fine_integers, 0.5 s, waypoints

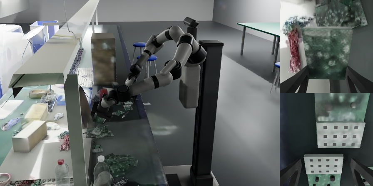R 362 -232 14, 0 2 -100, 98 17 1, 74. L 556 358 160, 28 -42 -87, -94 8 -34, 54. Camera 492 1795 828, -10 -93 -34, -99 11 0
36198,-23200,1394,-20114,-23954,-282,7389,55572,35831,15956,19312,-22625,7927,5392

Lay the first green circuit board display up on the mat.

36198,-23188,1391,-20103,-23956,-293,7451,48401,27624,15440,16760,-19989,8693,4421
